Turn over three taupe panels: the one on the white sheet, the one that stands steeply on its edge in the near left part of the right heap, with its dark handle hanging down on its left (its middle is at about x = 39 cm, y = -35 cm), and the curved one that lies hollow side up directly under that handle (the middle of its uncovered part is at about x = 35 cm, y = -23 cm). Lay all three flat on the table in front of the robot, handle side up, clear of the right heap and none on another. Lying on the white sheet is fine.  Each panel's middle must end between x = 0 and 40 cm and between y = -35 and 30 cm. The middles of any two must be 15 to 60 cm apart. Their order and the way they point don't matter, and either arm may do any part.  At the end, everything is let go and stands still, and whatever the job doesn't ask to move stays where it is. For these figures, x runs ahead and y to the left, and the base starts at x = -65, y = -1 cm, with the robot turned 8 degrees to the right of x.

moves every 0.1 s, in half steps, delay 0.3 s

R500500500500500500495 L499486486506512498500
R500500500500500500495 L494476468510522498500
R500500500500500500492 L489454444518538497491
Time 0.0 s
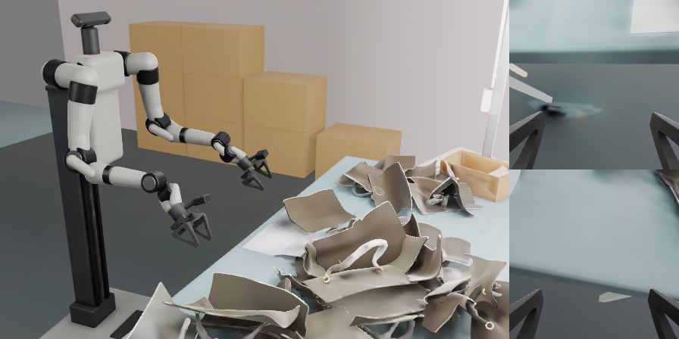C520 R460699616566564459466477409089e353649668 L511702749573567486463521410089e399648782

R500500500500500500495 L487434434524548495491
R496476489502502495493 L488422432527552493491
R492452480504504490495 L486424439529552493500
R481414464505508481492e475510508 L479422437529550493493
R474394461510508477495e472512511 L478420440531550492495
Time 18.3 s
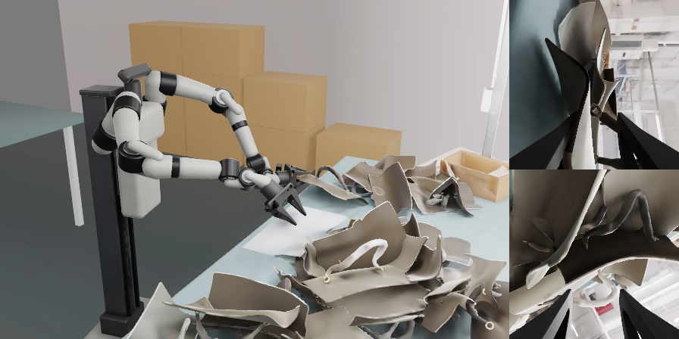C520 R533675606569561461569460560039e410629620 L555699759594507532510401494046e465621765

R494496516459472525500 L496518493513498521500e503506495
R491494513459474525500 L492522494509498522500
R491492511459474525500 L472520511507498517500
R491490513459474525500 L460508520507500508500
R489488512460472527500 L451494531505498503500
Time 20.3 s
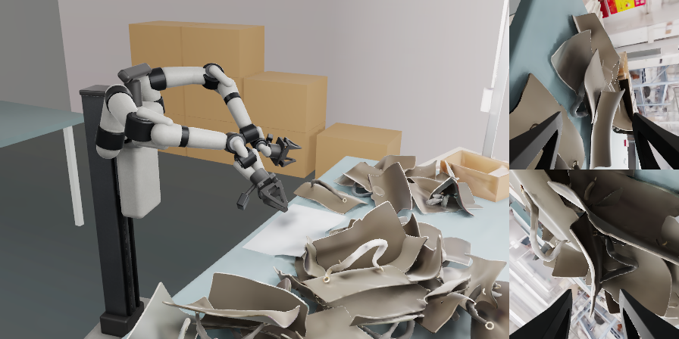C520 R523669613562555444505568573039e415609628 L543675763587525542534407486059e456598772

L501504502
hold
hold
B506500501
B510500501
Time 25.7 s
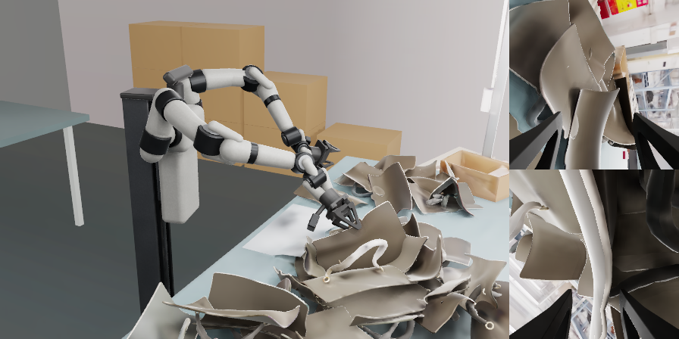C520 R576682596562556446500569572039e467618622 L581676756585526545535407487059e495598762

R505502509502498499494
R504502507
R504504507
R503502505
R503474505
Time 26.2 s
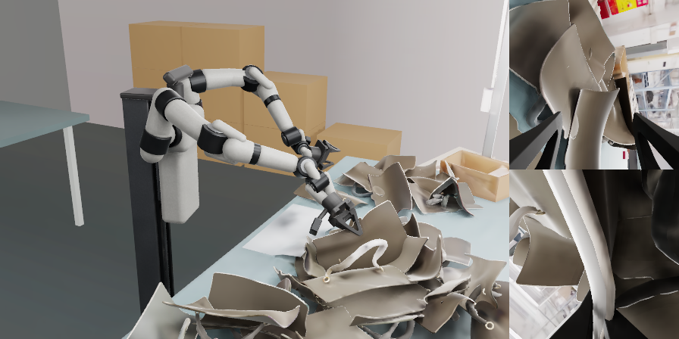C520 R576682596562557445500570572003e468616625 L581676756585526545535407487059e495598762

R503448505
R505410505
R503388495
R500378485e486432518
R497380482e488432524
R498378484
R498380494
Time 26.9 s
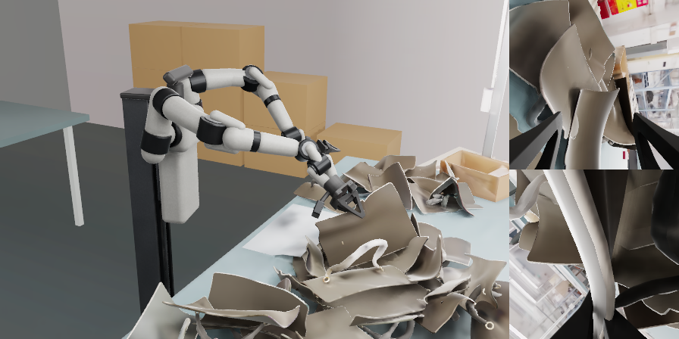C520 R578664599563558448498568573003e467609627 L581676756585526545535407487059e495598762

R501426496
R500466492
R495500491
R495504491
R495504491
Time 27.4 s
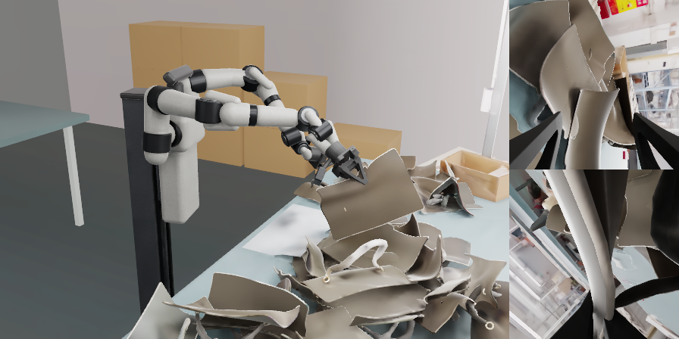C520 R578643599564556448499568573003e466598631 L581676756585526545535407487059e495598762

R495504491
R495504491
R498502492
R498502494
R498502494
hold
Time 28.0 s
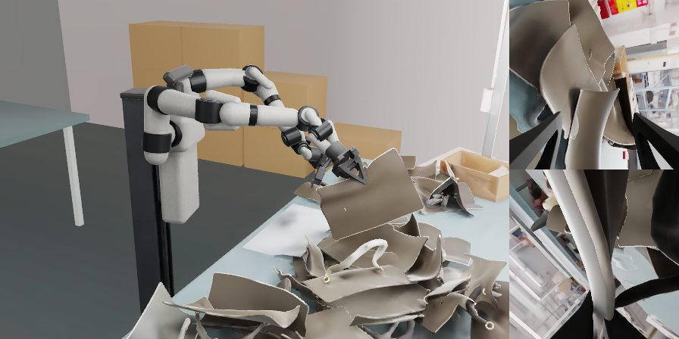C520 R578643598564557448499568573003e466598631 L581676756585526545535407487059e495598762

hold
R496502518511498493497 L499504502493496498495
R492502533522498488497 L499508504488492493495
R484506554538500481497 L500512506478484489492
R479504570551504476497 L496516509470478489495
R471512576556506477497 L496512509470478487492
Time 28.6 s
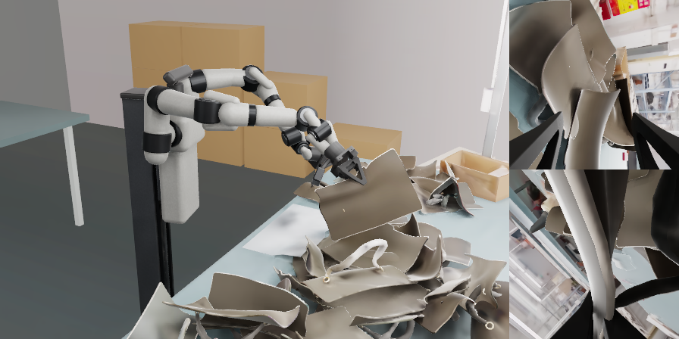C520 R576645602565559452500563577003e463598628 L581676756585526546534406491055e495599763

R468520575554508479497 L495512512470476487495
R466528575555512481497 L491514506470476489492
R465532578555514483497 L490510503470476489495
R461544579557516487497 L489508499471474491492
R459556577558516491497 L488508495471474491495
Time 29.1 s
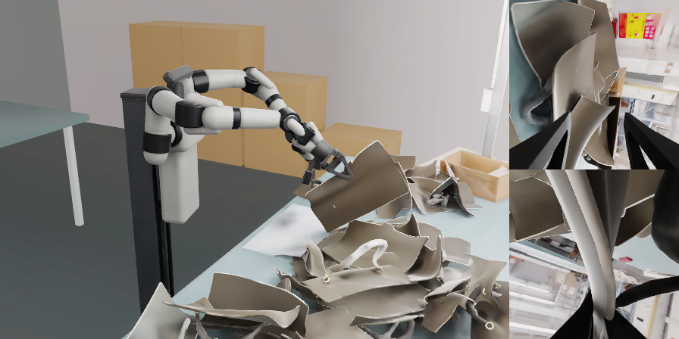C520 R570648623576562478513519597003e451599618 L579679757577533555524406523042e495601767

R459564577556518493497 L487508489471474491500
R459566577557520495497 L485506490471474493500
R459572579557522497497 L486506485472474495500
R459576579555522498497 L485506483472474495500
R457582580556522499497 L485506483472474495500
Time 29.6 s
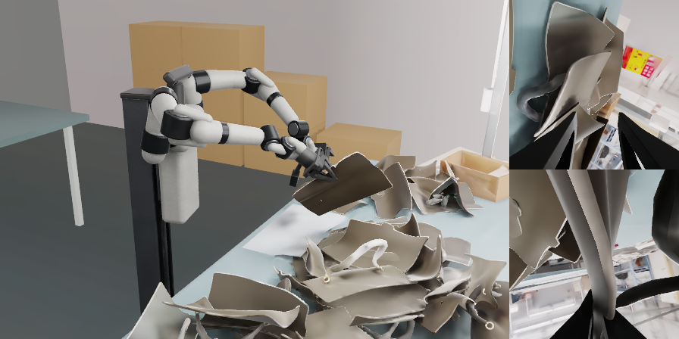C520 R561660646580559497526468591003e444606611 L577680756566543562508414551035e495602770

R456584582556522501497 L485506483472472497500
R455580587556524501497 L487506481473472499500
R453578595556524501497 L488506478473472499500
R451574596556524499497 L491504482473472499500
R451572594554524500497 L493504483473472501500e500496494
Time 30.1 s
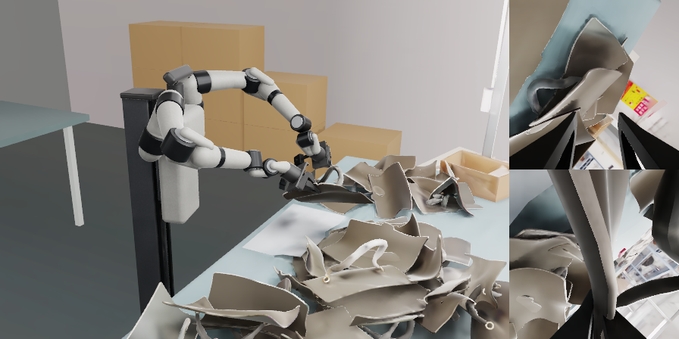C520 R551679663582556507543431558003e446623609 L573681750552558563492431572035e494602771

R454568583546520502497 L494504487473470501500e500494492
R461562571538516502497 L497500482473472501500
R473556547525510500497 L499500473472474503500
R484552531515506500497 L502500477472472503500
R492542510506504500497 L500506485472472505500
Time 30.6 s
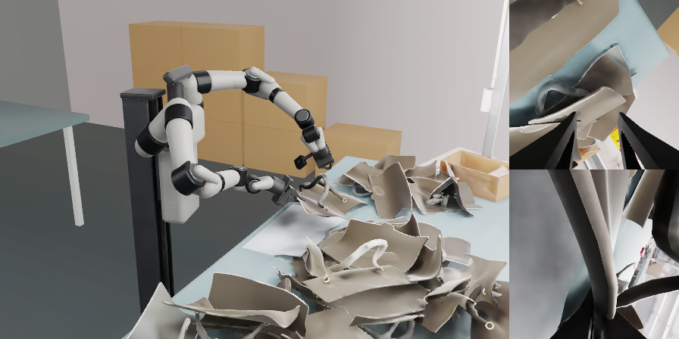C520 R541695683585551512549415517003e450647613 L571682746535574557473450582035e495602771

R497526505 L499506488473472507500
R490524494502500499540 L504500493471472508500
R481532482501502502540 L505498497471472508500e500500500
R466512472498504501540 L506498500471472508500e500500500
R456486468496504499527 L508496500473474507500
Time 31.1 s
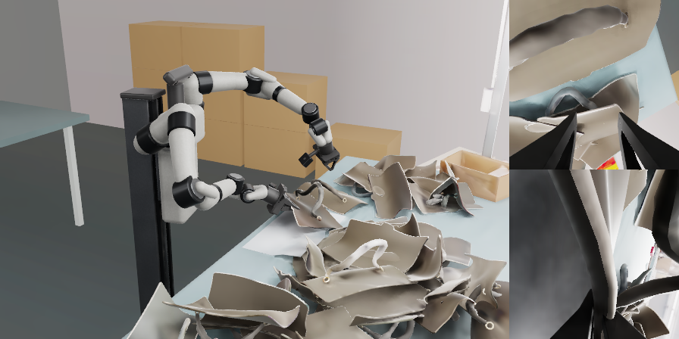C520 R538704687586550513549413510013e449656616 L572681740519589542456470584035e496604771

R468442482492508494514 L512492497471476508500
R491410484485512490505 L510494506473476509500
R505410497487510489500 L505500509481484507500
R506426507491506490500 L500502506489492505500
R501466504497504495500 L498502501495496503500
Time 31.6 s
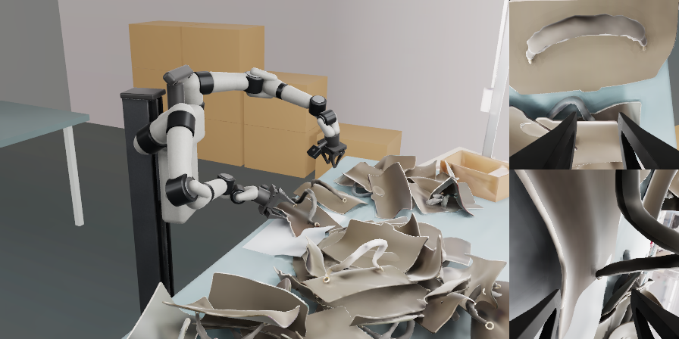C520 R530697680587549504548413513059e446652614 L574679739505598520438488578035e496604772

R501486504
hold
hold
R503502487488502501500 L507508479496490499500
R505502474476502502500 L516514458495480497500
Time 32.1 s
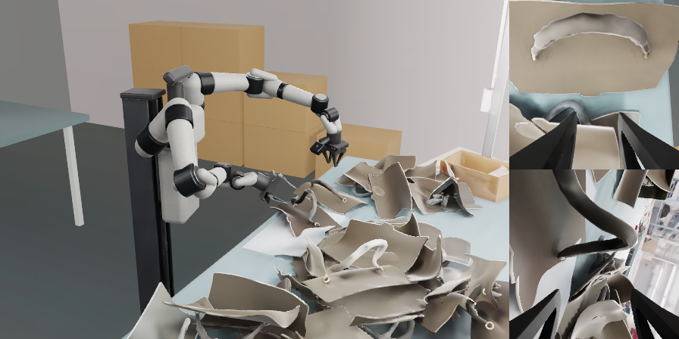C520 R532688681590544500544411515059e452644615 L574679739503599515436490576035e497606772

R514498451459502503500 L520524422489464497500
R517490433447502504500 L520530389482456496500
R515482424443500505500 L517532379479452497500
R514470420443498505500 L513530378479452497500
R507466411444496509500 L508524382475452498500
R504462406445496511500 L503522381471452500500
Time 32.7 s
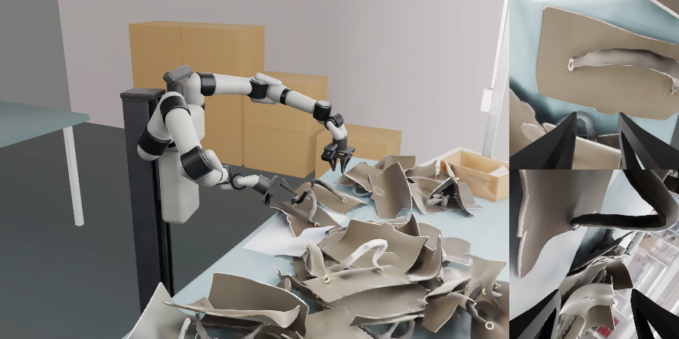C520 R532689669587547483549425544059e456629616 L579684721502600504413500550035e501610764

R496454393451496511500 L501516388469454502500
R491452382454496514500 L498516393468454504500
R487444375464498514500 L497512395464456505500
R485440376473498514500e377442483 L494510400462458506500
R482438372484502510500e369460483 L494508406460460506500
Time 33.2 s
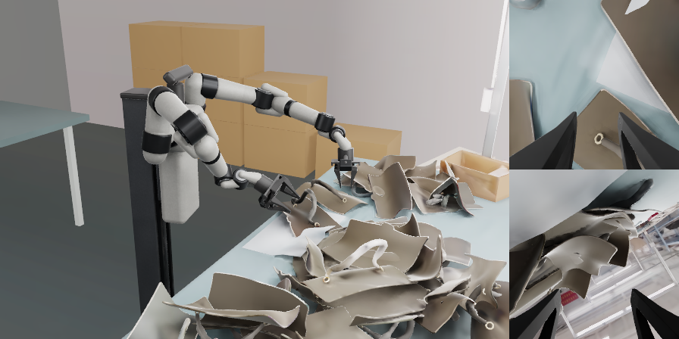C520 R531681645583545467553458574059e447605618 L582687693505598479400507506035e507618752

R483434374492504508500 L490506409461462508500
R484432378505506505500 L487502412459464511500
R481434377515508500500 L485500415458466511500
R479434382526512495500 L486502423456468512500e494600493
R474440387533516493500 L483506428456468512500e485612490
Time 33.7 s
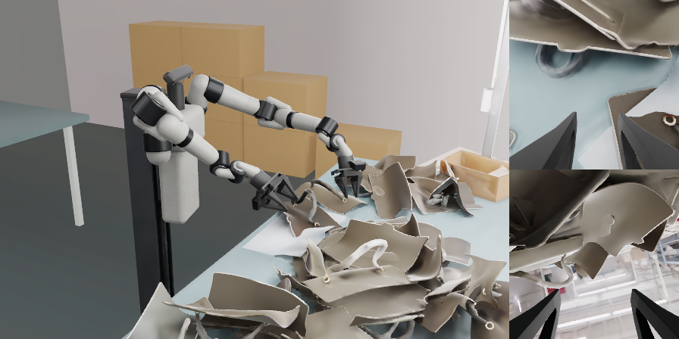C520 R527668616577551463555474579059e421593616 L582686670514584448406496467035e508632747

R473440400541520489500 L476512434454468514500
R469446409544522486500 L472512435454470514500
R469454423545522484500 L478508440456472512500
R470462434543522482500 L476504442455474510500
R476480457532516487500 L480504458467482507500
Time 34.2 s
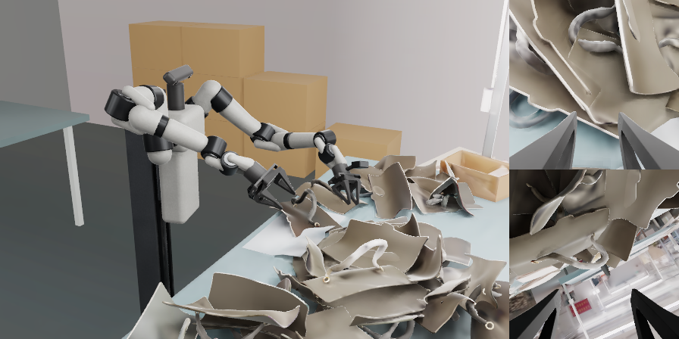C520 R522652591577557470562449560059e404591617 L580685653528559424421469447035e505655744

R485490473521512492500 L485504473479488506500
R493498489512506497500 L495494489490494501500
R497500495 L498488492
L501490496
L501492496
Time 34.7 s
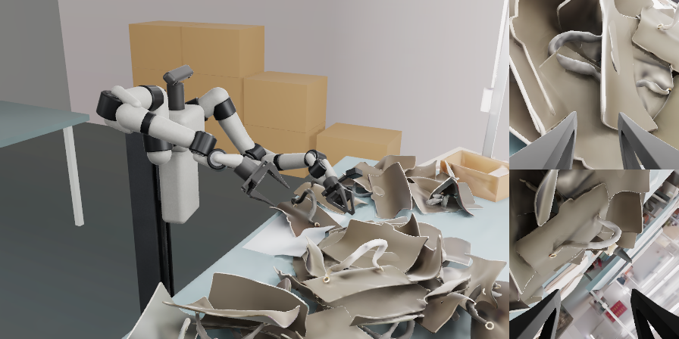C520 R517646581578556473562431538059e399592618 L576687645537542417432451445035e497671740

L499492496
L499492496
L499492496
hold
hold
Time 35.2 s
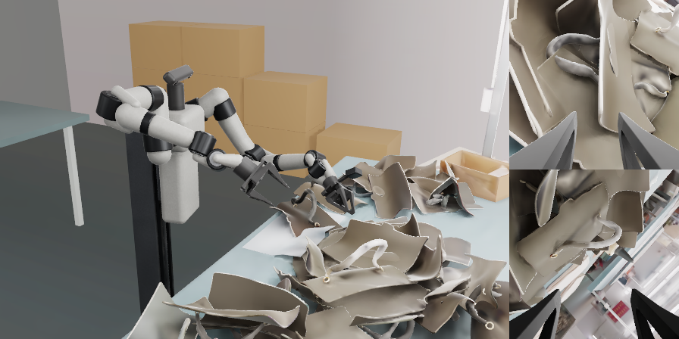C520 R517646581578556473562431537059e399592618 L577686645537541417432452445035e497671740

hold
hold
hold
hold
L506520478500498500500
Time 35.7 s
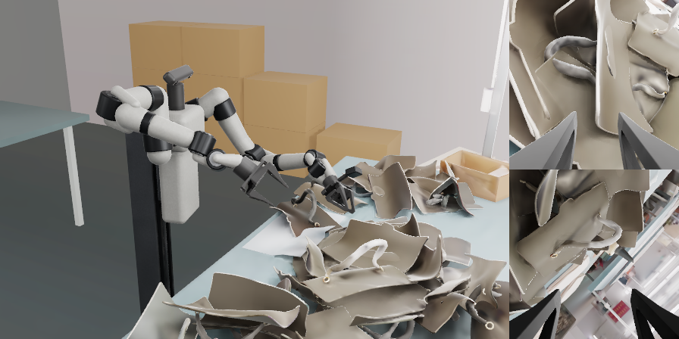C520 R517646581578556473562431537059e399592618 L577685645537541417431452446035e497670739

L515540455
L508546454500500500500
L507536455
L516532452
L515526455
L514514461
L509508481498500501465
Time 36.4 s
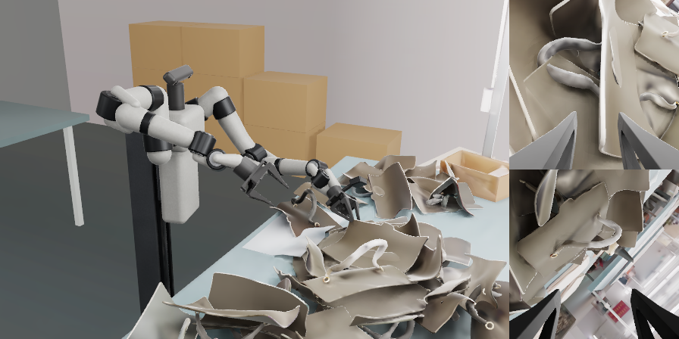C520 R517646581578556473562431537059e399592618 L581694634539540417432452445035e498667731

L500506494501500502465
L499508502501500502481
L499510504
L499510504
L501510504
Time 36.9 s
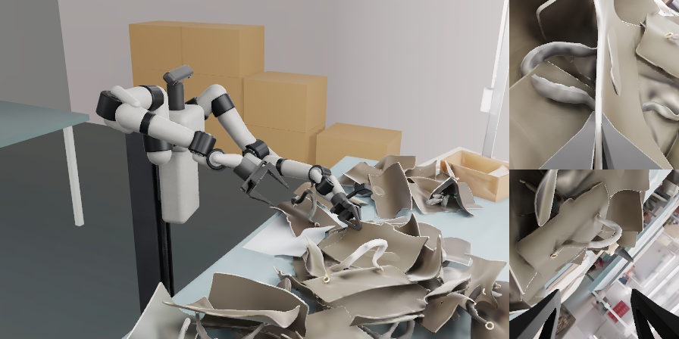C520 R517646581578556473562431537059e399592618 L582694629539539417432451445001e499662725

L501508504
L504498507507498494499
L505490509511496489499
L507484511516494483499
L507484511516494483499
L505480509518496483499
L504474507518496483499
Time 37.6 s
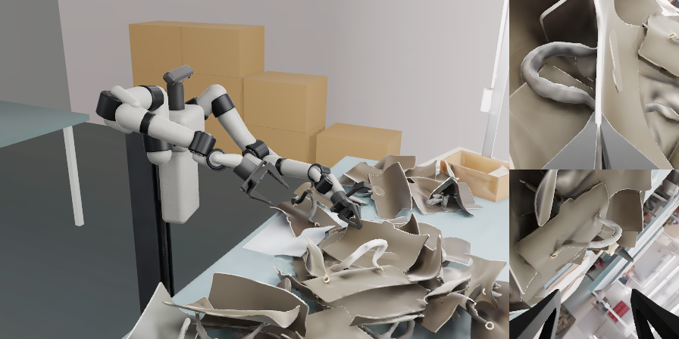C520 R517646581578556473562431537059e399592618 L583692630544541420431459441000e499662725

L506466509520494480499
L506464509520494480499
L506450507516496483499
L506436507514496484499
L502412501509498487499e503488487
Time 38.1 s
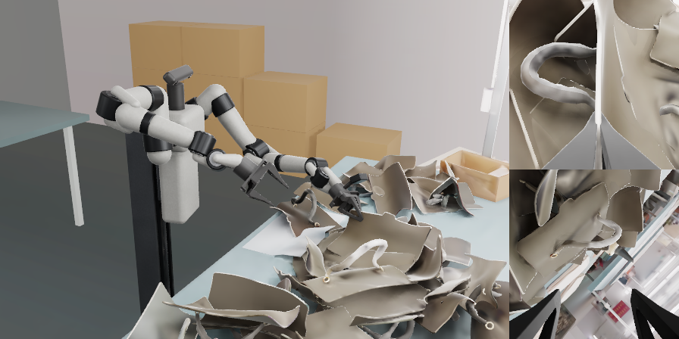C520 R517646581578556473562431537059e399592618 L584686632553546429429478433000e500661726

L499396496504500493499e503484479
L498384492
L495384491
L497424490
L497466490
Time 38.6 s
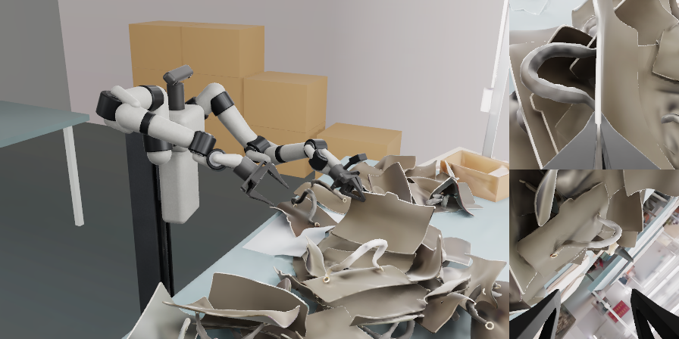C520 R517646581578556473562431537059e399592618 L585667634558548434430488430000e502657725

L497500495
L498506499
L498504499
hold
hold
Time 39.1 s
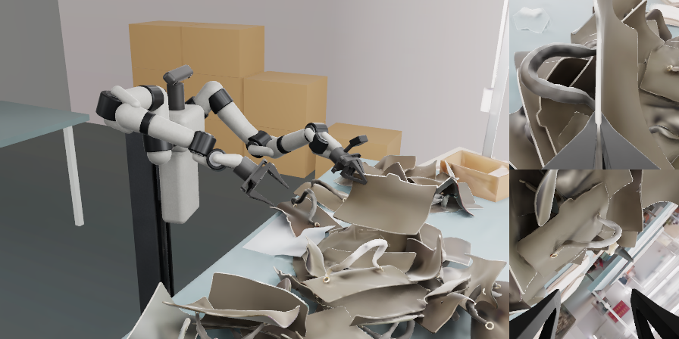C520 R517646581578556473562431537059e399592618 L585657633558547434430488430000e503653723

L490498503497510490499
L481498505497518480499
L471504516495526466499
L464516528497528457499
L462532537500528452499e483554600
L465536540503526449499e480544594
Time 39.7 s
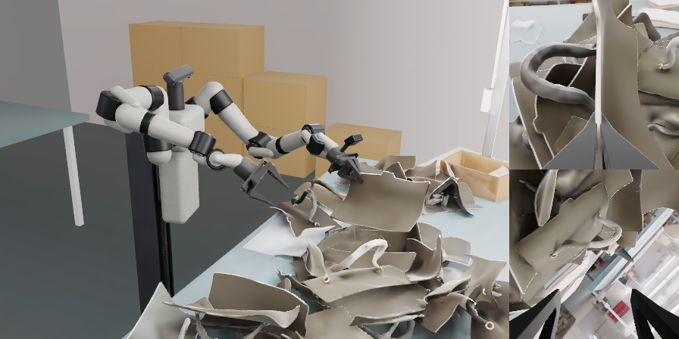C520 R517646581578556473562431537059e399592618 L581655633556537426421498439000e502657731

L458538536507526448499
L453538533509526448499
L451532532509524448499
L446532529509524448499
L436528523511524447499
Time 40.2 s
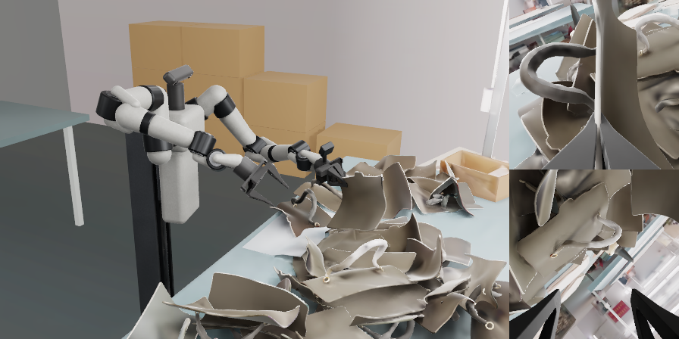C520 R517646581578556473562431537059e399592618 L570662641548515413416538460000e499665753

L433524520511524447499
L427516515508524446499
L427510513508524446499
L417506506507526448499
L414502502504528447499
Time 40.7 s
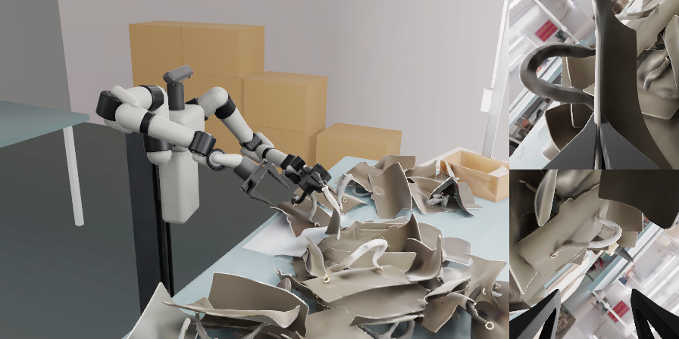C520 R517646581578556473562431537059e399592618 L554669646533504406438576482000e495665767

L410500497504530447499
L407504492505530449499
L411518485502532454499e496514493
L416534481499534459499e493528481
L437556480499528471499
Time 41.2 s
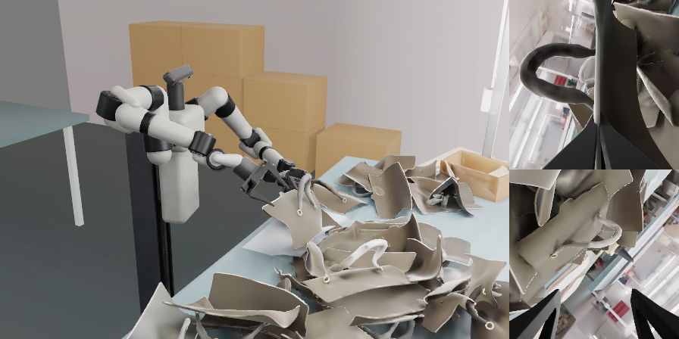C520 R517646581578556473562431537059e399592618 L531671646509500400477597498000e494663771

L454568483501522479499
L472568487501514489499
L477578490503510497499e476552471
L484576496507504502499e470556479
L494570500510498506498
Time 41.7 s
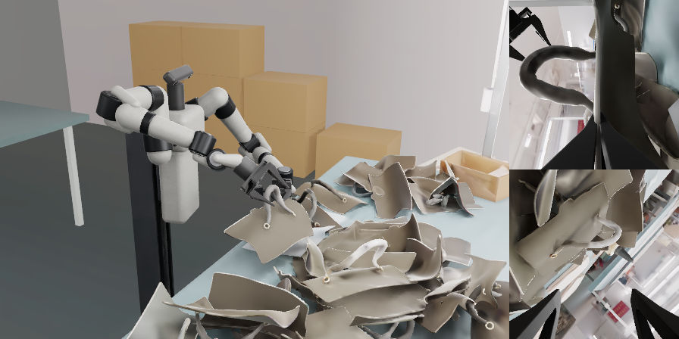C520 R517646581579556474562431537059e399592618 L518680642487498401504600498001e493667767

L491574506523498500540
L489580513534498497540
L486570518534496497540e486508524
L485542512528498497525e487506522
L482534509524498498512
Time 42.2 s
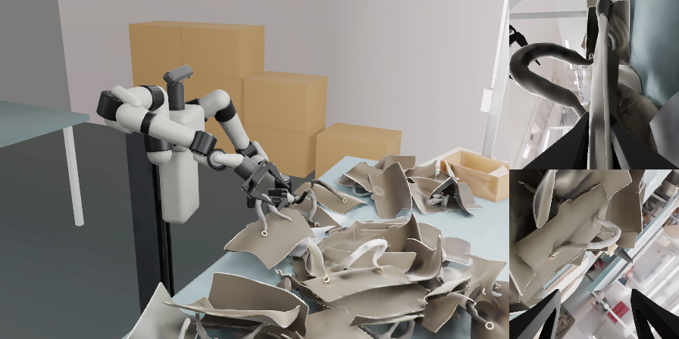C520 R517646581579556474562431537059e399592618 L514693642484509402504600508034e490673765

L482538511526498495500
L484538519524498496500
L490530523522498496500
L502520547514498498500
L511510565506500498500
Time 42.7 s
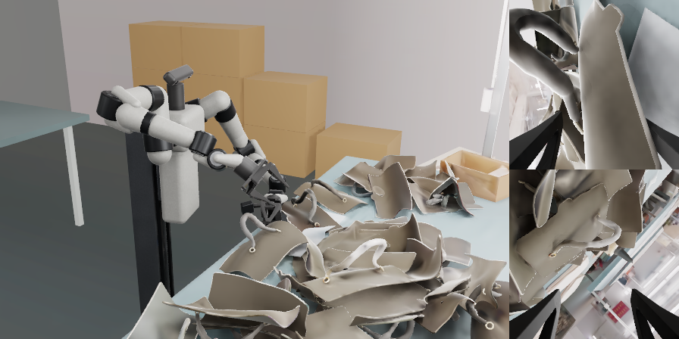C520 R517646581579556474562431537059e399592618 L509703646486531406507595530059e488671771

L518502574
L517490572
L510452547
L507426527
L504402509
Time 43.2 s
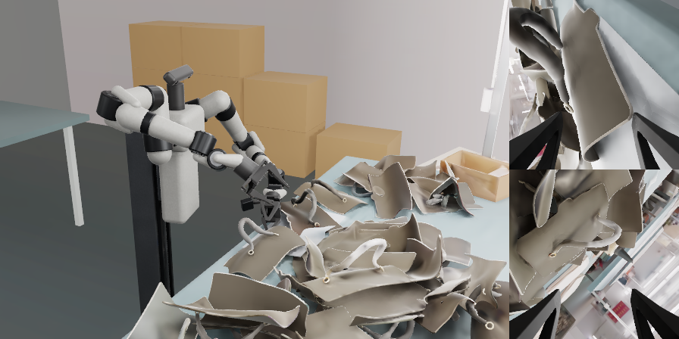C520 R517646581579556474562431537059e399592618 L510704660486537408507593536059e487664780

L509398504
L509420504
L507440504
L505476503
L505496503
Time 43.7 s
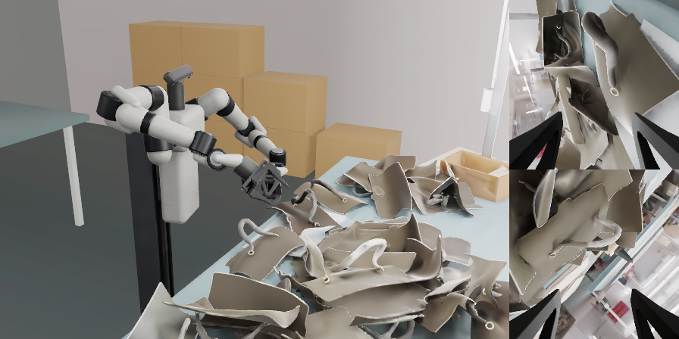C520 R517646581579556474562431537059e399592618 L511681663485536408508593535059e489653787

L507506502
L505506503
L504506501
L504506501
L504504501
hold
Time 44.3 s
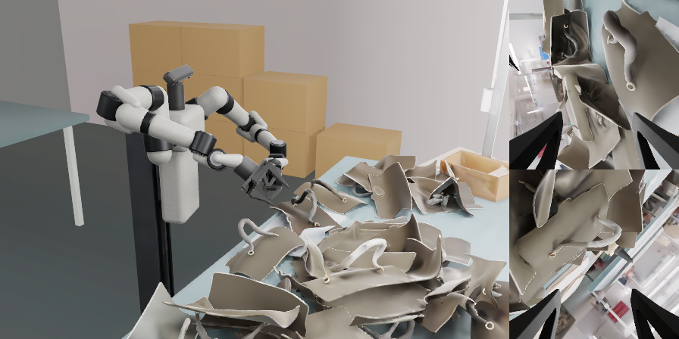C520 R517646581579556474562430537059e399592618 L511677663486537408508593536059e490650788

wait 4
L494502493504506491500
L489504489506514482500
L477500477506526469500
L472502472508534461500
L469500469510538458500
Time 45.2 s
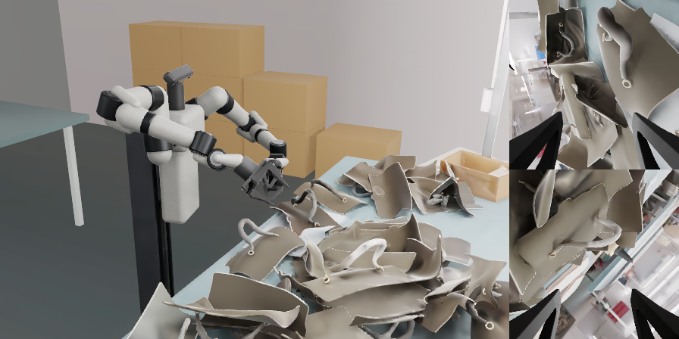C520 R517646581579556474562430537059e399592618 L510678662485540410515591538059e491650786

L467502469510538458500
L470502471510538458500
L470502473510538458500
L471498475512538458496
L469498475512538460500
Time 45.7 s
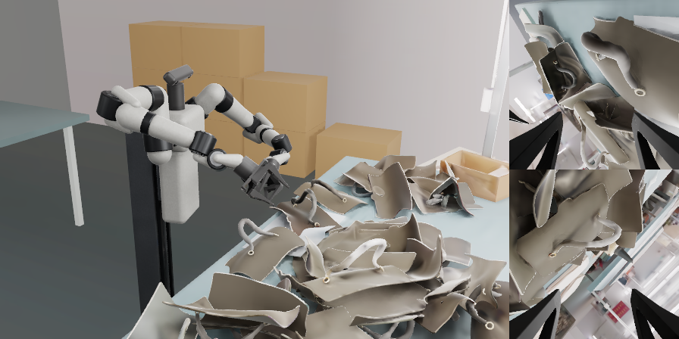C520 R517646581579556474562430537059e399592618 L504678656476554420557575534059e498649776

L471496475512538460500
L471498477512540460500
L467494478512540460500
L466494480512538460500
L464492483514540459500
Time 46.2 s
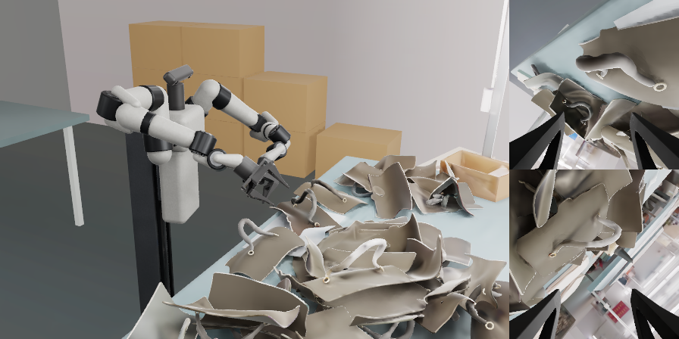C520 R517646581579556474562430537059e399592618 L499678650477572434589543516055e504644762

L466492482516540459500
L466488482514536461500
L467490486516534465500e504428443
L476494494514526474500e500428461
L488492495507516481500
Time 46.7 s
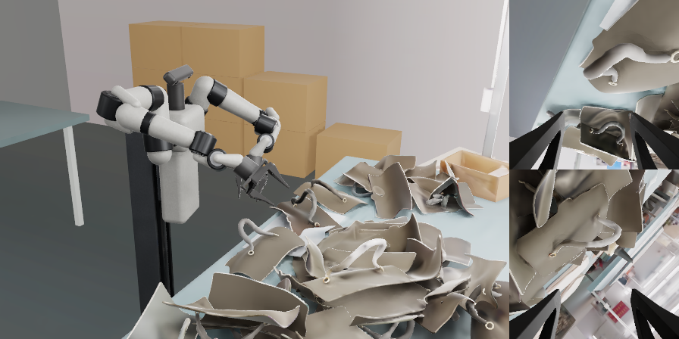C520 R517646581579556474562430537059e399592618 L491675645488585449599507489055e508635748

L495498497502506491500
L495508503e499486496
L497508505e498488499
L501504504
L501506504
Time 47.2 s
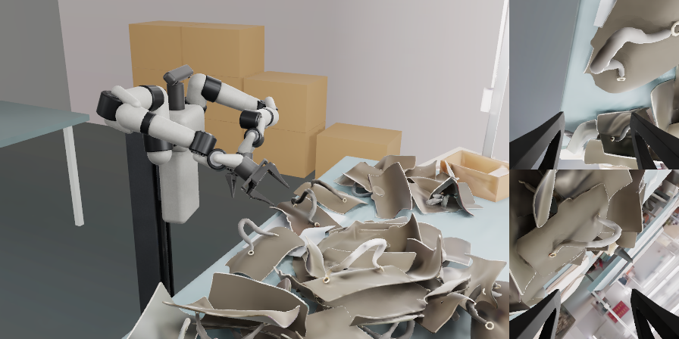C520 R517646581579556474562430537059e399592618 L488674643494589455597495476055e508626741

L499506504
L499506502
L499504502
hold
hold
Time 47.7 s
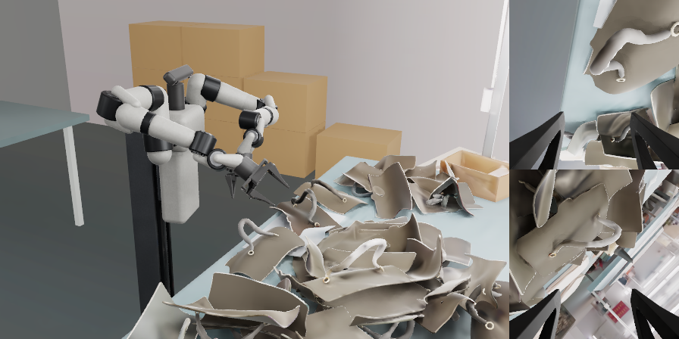C520 R517646581579556474562430537059e399592618 L488674643494589455597494476055e508624741

hold
L499520496
L498538492502502501500
L498558484
L494566477e497522480
L493552481e496514485
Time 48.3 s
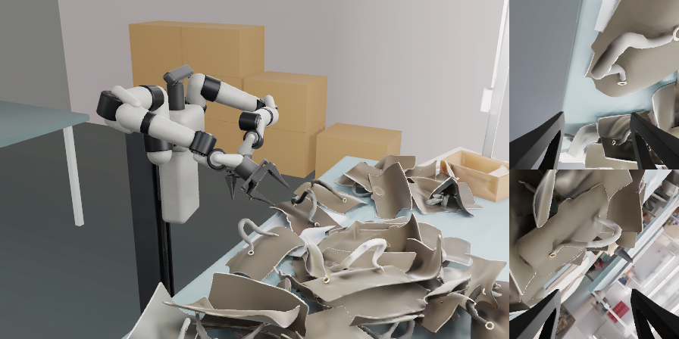C520 R517646581579556474562430537059e399592618 L488678644494590457597495476055e507625740

L496546478
L498550468
L489556474
L489542476
L495520483496502501460e496496485
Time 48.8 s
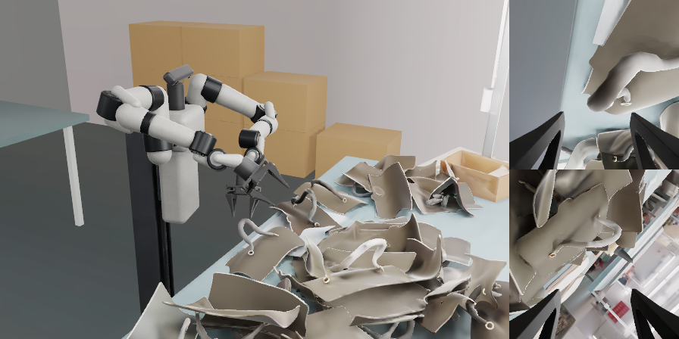C520 R517646581579556474562430537059e399592618 L488692638494590457597495476055e507630736

L494506493498502501460e498488494
L501498498499500498460
L501500498499500498480
L501500498499500498485
L501500498500500500486
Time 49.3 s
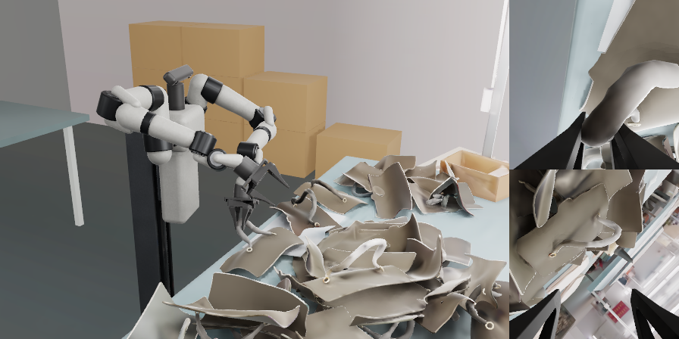C520 R517646581579556474562430537059e399592618 L486698636492590457597496475015e506632732

L501500498500500500486
L492496502
L483490507500498500490
L473490509500498500490
L470494510498498501490
L476506511
L480512510
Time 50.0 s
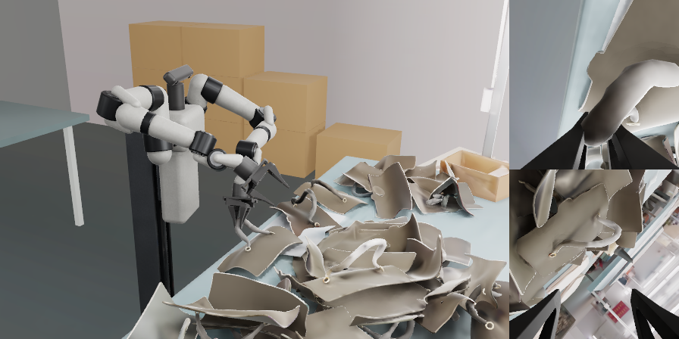C520 R517646581579556474562430537059e399592618 L484697636493590457597496476015e506632733

L487510506500498500536
L488504503500500500536
L494500502500502500528
L494500502500502500508
L494500502
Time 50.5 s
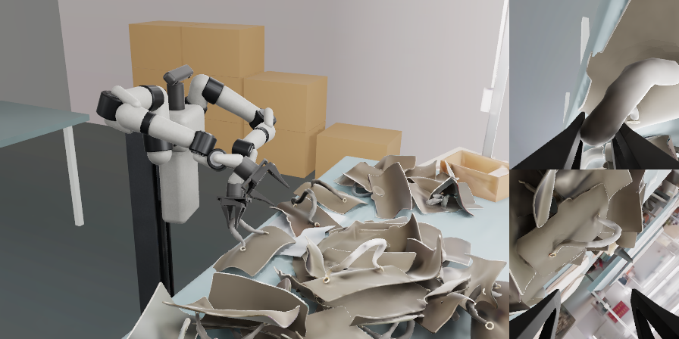C520 R517646581579556474562430537059e399592618 L481698638495590456597495478041e506634734

L494500502
hold
L500472515
L503442528
L511414526
